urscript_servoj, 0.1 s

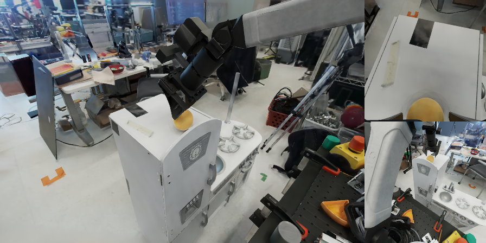R joints 14 137 118 -33 0 0, 561 141 715, 60 15 -79, 25 -97 0, 73. Camera 232 460 997, 59 -57 -57, -69 -72 1
servoj([0.2464, 2.3863, 2.0549, -0.5756, 0.0025, -0.0042])
rq_move(5)

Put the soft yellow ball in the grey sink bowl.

servoj([0.2464, 2.4204, 2.0692, -0.5760, 0.0000, -0.0024])
